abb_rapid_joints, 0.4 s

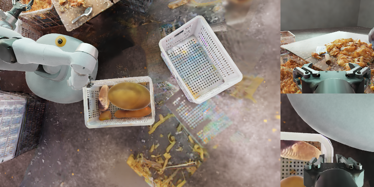R joints -123 -6 -19 124 -22 -29 13, -54 -338 235, 7 12 -99, 93 36 11, 32. L joints 105 -79 -33 -128 -9 14 4, 416 201 438, 95 -15 -28, -15 -99 0, 102. Camera -41 -905 1438, -1 14 -99, 26 -96 -14
T_ROB_R: MoveAbsJ [-123.0,-6.0,-19.1,123.7,-22.1,-29.5,12.6], vmax, fine, tool0;
T_ROB_R: g_MoveTo 32.4;
T_ROB_L: MoveAbsJ [104.7,-79.1,-32.5,-128.3,-9.5,13.8,4.0], vmax, fine, tool0;
T_ROB_L: g_MoveTo 101.8;

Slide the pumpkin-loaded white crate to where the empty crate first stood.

T_ROB_R: MoveAbsJ [-127.1,-6.3,-21.8,121.5,-22.8,-29.7,14.0], vmax, fine, tool0;
T_ROB_R: g_MoveTo 30.2;
